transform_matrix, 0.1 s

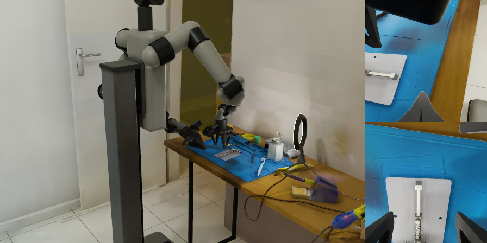R 369 -104 64, 0 0 -100, -7 100 0, 56. L 290 -76 58, 35 -77 -54, -94 -25 -25, 0. Base. Camera -887 -1396 837, 58 74 -34, 78 -62 0
right matrix: -0.997 -0.071 -0.002 0.369 -0.071 0.997 -0.001 -0.104 0.002 -0.001 -1.000 0.064; gripper: 0.056
left matrix: -0.056 -0.936 0.347 0.290 -0.589 -0.249 -0.768 -0.076 0.806 -0.248 -0.538 0.058; gripper: 0.000
base: 0.000 0.000 0.000

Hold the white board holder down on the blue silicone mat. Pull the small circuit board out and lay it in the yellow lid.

right matrix: -0.998 -0.069 -0.001 0.369 -0.069 0.998 -0.001 -0.104 0.001 -0.001 -1.000 0.064
left matrix: -0.054 -0.936 0.348 0.290 -0.590 -0.251 -0.768 -0.076 0.806 -0.247 -0.538 0.058
base: 0.010 -0.002 0.000
